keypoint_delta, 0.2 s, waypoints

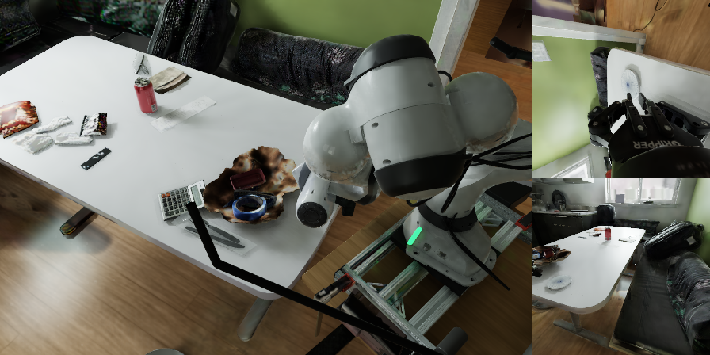R 180 856 832, 25 46 85, -16 89 -43, 23. Camera 904, 0 73 69, 100 0 0

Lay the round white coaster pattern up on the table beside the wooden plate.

R506432483510462516500536479
